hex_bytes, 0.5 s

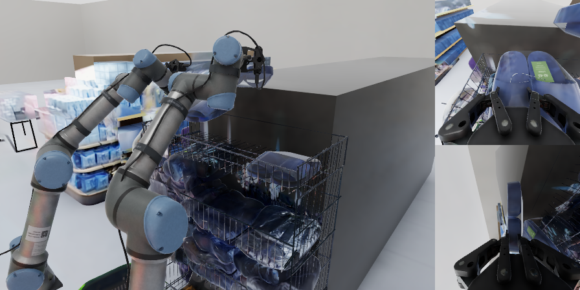R 69 91 1171, 15 23 96, -4 97 -22, 19. L -122 253 1374, 48 63 62, 80 -3 -59, 58. Camera 1648, 0 31 95, 100 0 0

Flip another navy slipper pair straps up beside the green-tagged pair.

78674C8B28657BE7FBFFE82E91A8997CE8577F0C73
